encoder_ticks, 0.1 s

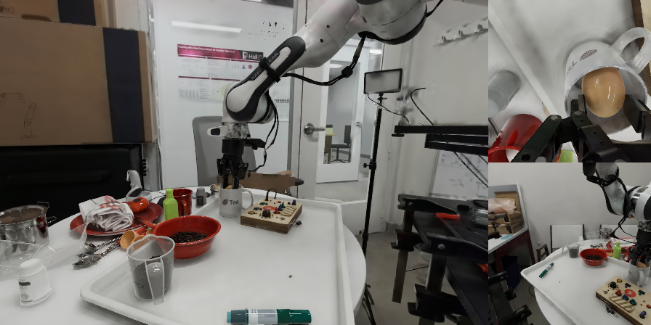R joints -36 60 22 -80 -19 136 -80, 688 -205 98, 4 10 -99, -93 36 0, 42. Camera 335 482 322, 40 -90 -18, -92 -40 1
1642,2728,2299,1137,1836,3599,1139,42

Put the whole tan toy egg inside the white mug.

1651,2748,2292,1157,1828,3601,1132,2
